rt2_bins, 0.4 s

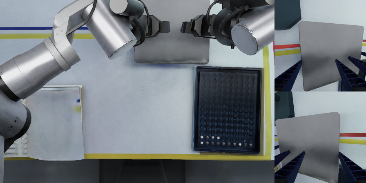R 480 -183 108, 27 28 -92, -4 -95 -30, 91. L 484 -41 111, 25 -32 -91, -2 -94 33, 91. Camera 288 -23 848, 2 2 -100, 0 -100 -2

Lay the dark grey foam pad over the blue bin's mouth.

0 128 128 126 128 128 128 34 128 128 126 128 128 128 34
